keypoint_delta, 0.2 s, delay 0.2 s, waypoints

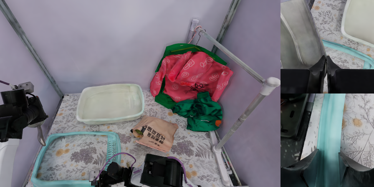R -242 854 134, -93 34 -15, -18 -5 98, 33. L -442 515 350, -33 59 74, 92 0 40, 3. Camera 873, 0 74 67, 100 1 0

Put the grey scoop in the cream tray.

R500501500506502471496497534 L500503505499499500507499504
